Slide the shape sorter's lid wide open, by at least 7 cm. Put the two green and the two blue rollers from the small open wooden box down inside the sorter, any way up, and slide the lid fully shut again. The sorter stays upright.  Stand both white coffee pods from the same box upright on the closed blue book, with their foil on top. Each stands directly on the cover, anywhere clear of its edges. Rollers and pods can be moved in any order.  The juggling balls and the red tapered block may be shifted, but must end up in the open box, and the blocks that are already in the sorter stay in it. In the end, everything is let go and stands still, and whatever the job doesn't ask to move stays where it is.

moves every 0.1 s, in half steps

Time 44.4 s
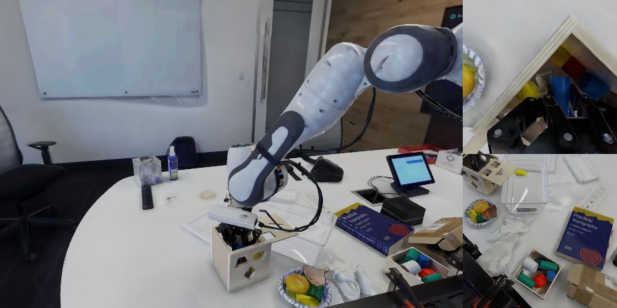C520 R512647418501599489408505540029e580500376

hold
R502496500
R502496498
R504496498
R502496498
R502496496
R502496496
R502496496
R502496498
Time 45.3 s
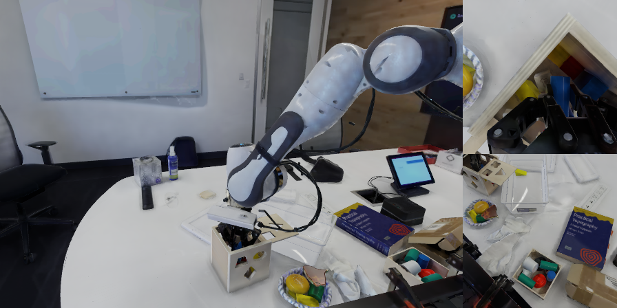C520 R511647418501599489408505540029e580501376

R504496498498500500514
R504496498498500500512
R504496498498500500512
R504496498498500500506
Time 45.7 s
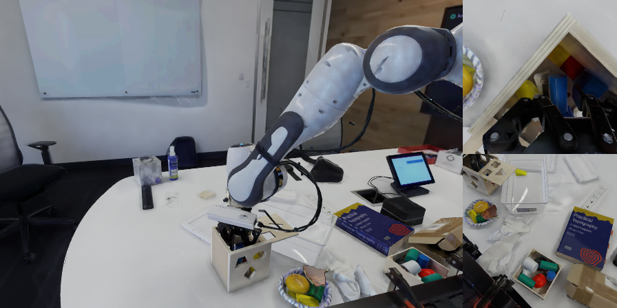C520 R511647418501599489408505540041e580501376

R504496498
R504496498
R504496498
R504498496
R504498496
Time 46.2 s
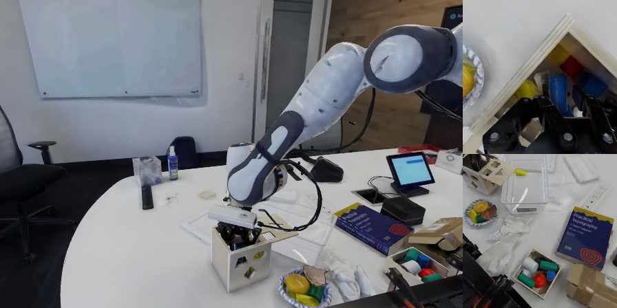C520 R512647418501599489408505540041e580500376

R502500496
hold
R500472500
R500442504
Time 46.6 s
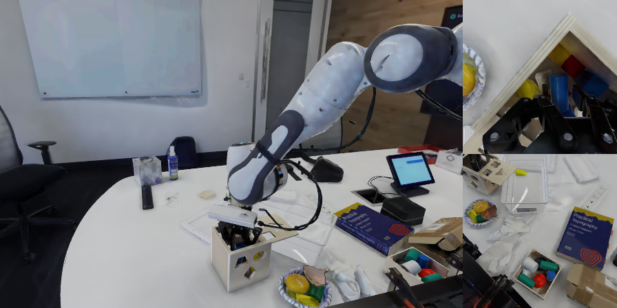C520 R512646418501599489409505540041e581499376

R499416506
R499400506
R506398504
R510400505
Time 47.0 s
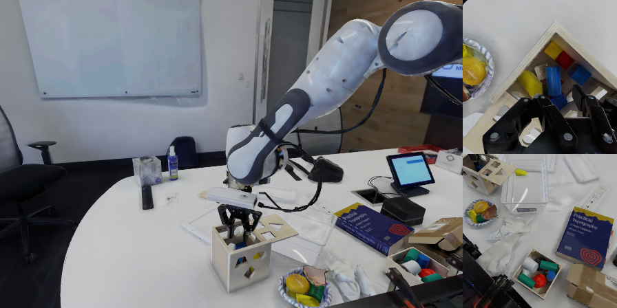C520 R511632420501599489409505540041e584491374

R534422503502500500500
R558442501
R582468499504500502500
R595484498506498502500
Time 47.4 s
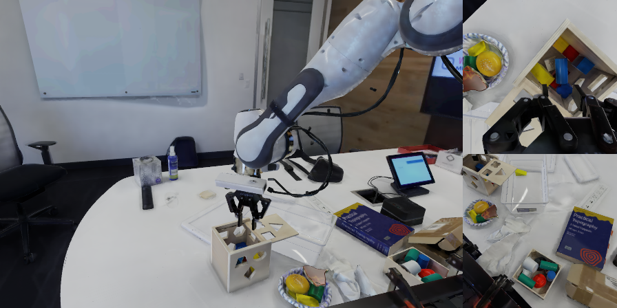C520 R519623421502599489409506541041e590483371

R597494498508498505500
R595496498510498505500
R593496498510500505500
R591494498508500505500
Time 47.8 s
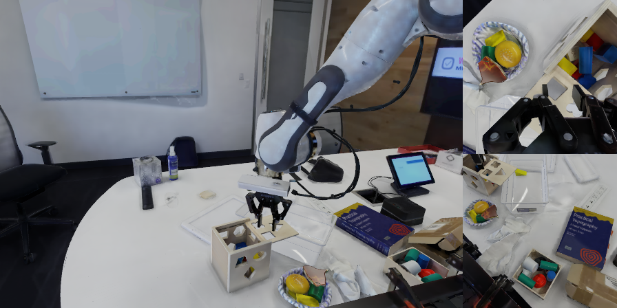C520 R534623421502600492409505542041e596476370

R590494500505498506500
R588494501503498506500
R588494503503498508500
R586496505503500508500
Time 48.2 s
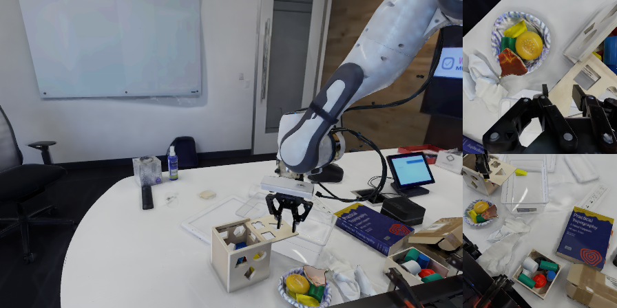C520 R549624420500600491410504543041e602472369

R584496505503500508500
R582496505503498508500
R582496505503498508500
R580496505503498508500
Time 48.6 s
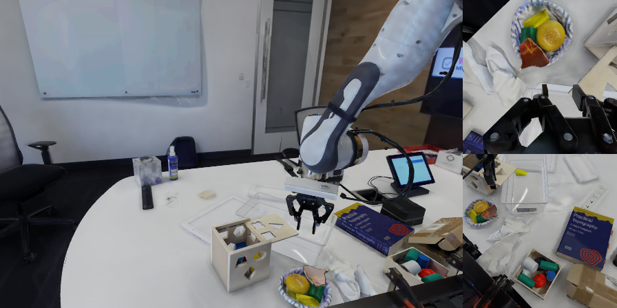C520 R564624420499600490410503543041e608469369

R578496505503498506500
R576496504503498506500
R576498506503498508500
R576498508503498508500
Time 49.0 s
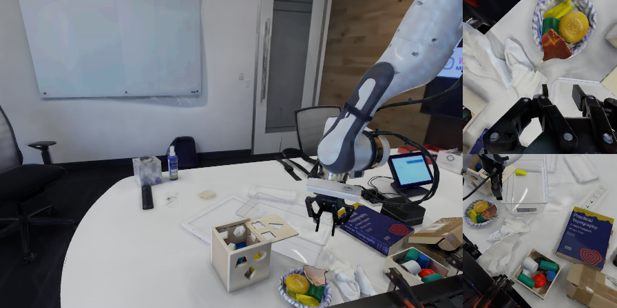C520 R579625419498599489410503544041e614466370

R577498511503498508500
R577496511503498506500
R577496513505500506500
R575496512505500506500
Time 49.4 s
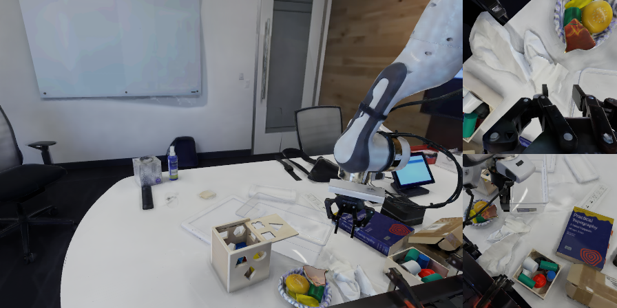C520 R593626419496599487411502545041e620465371

R577498513505498506500
R577498515505498506500
R579498517505498506500
R579498517505498506500
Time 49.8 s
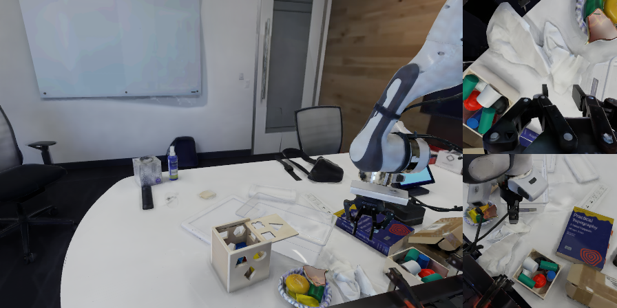C520 R607627418494599486411501545041e626464371

R579498519506498504500
R579498519506498504500
R579498519506498504500
R583500521506500504500
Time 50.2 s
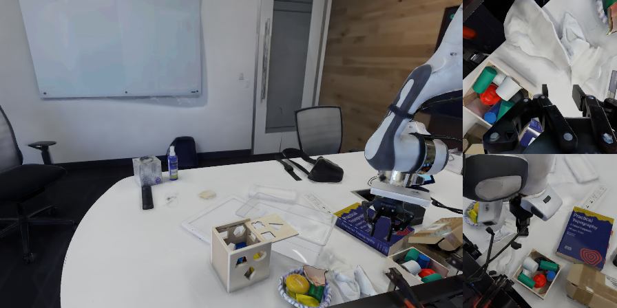C520 R620628418492599485411499546041e632464372

R587502521506500504500
R589504522506498502500
R591506522506498502500
R591508522
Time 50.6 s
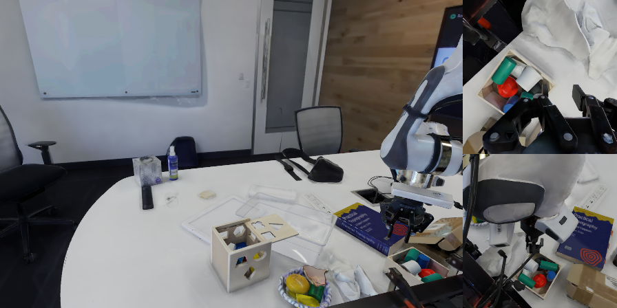C520 R634628418490598486412498547041e638464373

R585510521
R575512520
R562514521
R540514521
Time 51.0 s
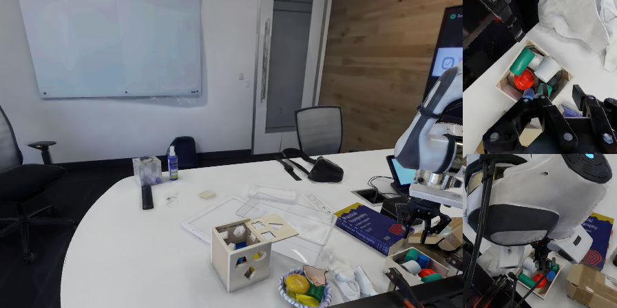C520 R645629417489599487412497547041e642464373

R534516523
R532516527
R534516527
R534516529
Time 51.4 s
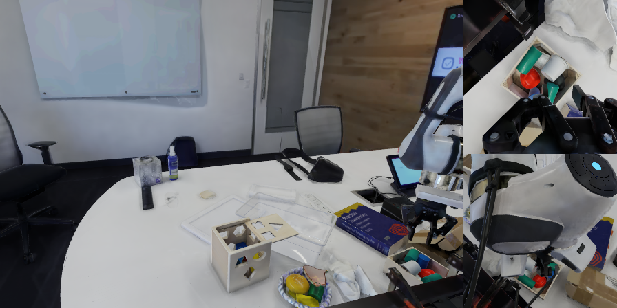C520 R648629416489598486412497547041e644464373

R534516531
R531516533
R529516533502498500500
R529516533
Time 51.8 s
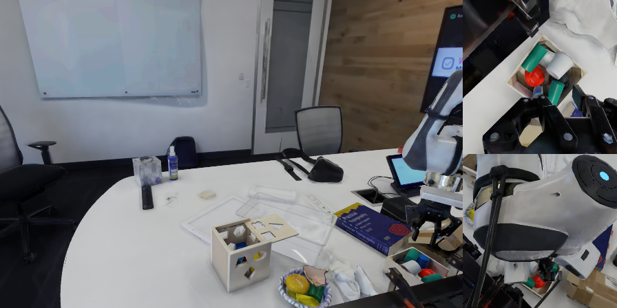C520 R651630417489598487412496547041e645464373

R523514532
R519514532
R513512531
R512512529
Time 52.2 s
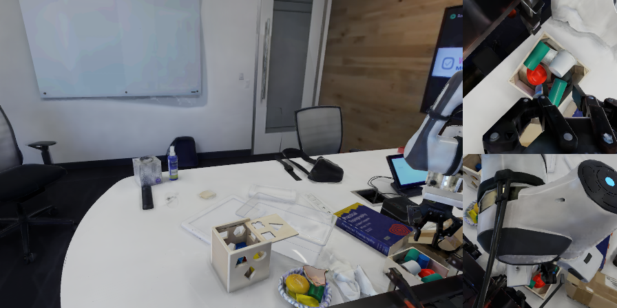C520 R653630417489598487412496548041e646465374

R510512529
R510510529
R510510525
R509510517
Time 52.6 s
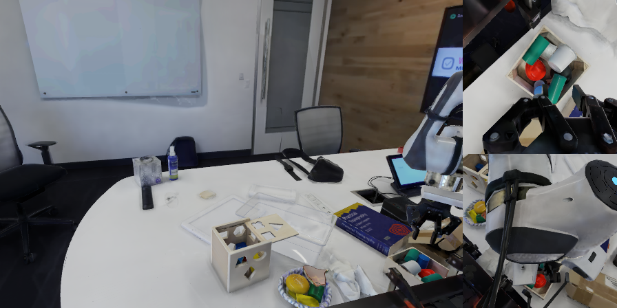C520 R654631420489599487412496547041e646466376

R505506508
hold
hold
R498496498
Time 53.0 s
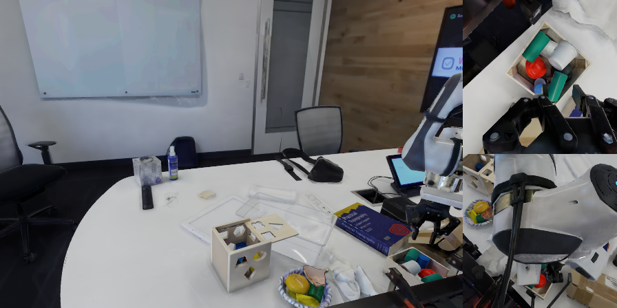C520 R654632421489599487411496546041e647467377

R498496498
R498496498
R498496498
R498496498
R498496498
R498496498
R498496498
R498504496503510510500
R498514496504518520500
R500522496505526531500
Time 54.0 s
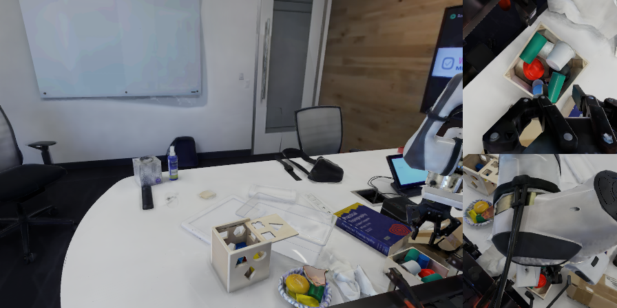C520 R654632421485598488413493549041e648467377

R502530496505528535500
R502538500505530535500
R497542508505530537500
R491544513507530537500
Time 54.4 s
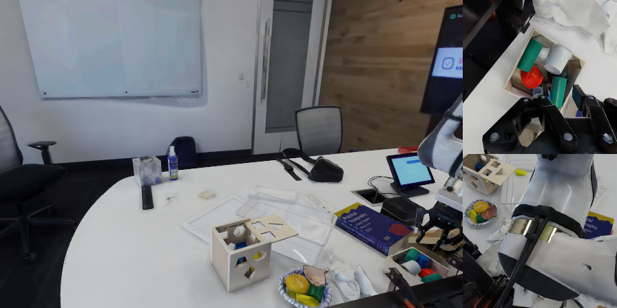C520 R655635418466594494425476562041e661470376

R489546515507530537500
R485548517506522527500
R481548516505514516500
R474548518503508508500
